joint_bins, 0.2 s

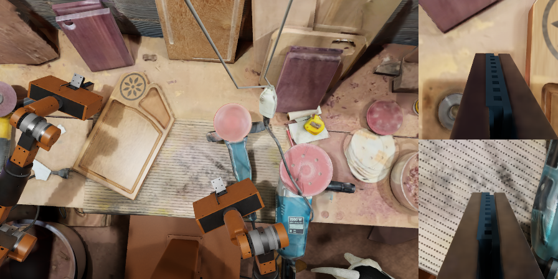R joints 111 -97 -106 -112 3 112 -10, 370 -125 134, 35 16 -92, 47 -88 3, 0. L joints -113 -86 117 -92 -8 81 -10, 629 279 101, 48 -14 -86, -31 -95 -3, 0. Camera 402 -95 1043, 10 1 -99, 7 -100 0

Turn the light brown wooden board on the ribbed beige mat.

146 115 117 167 128 122 120 0 100 119 131 175 112 129 138 0
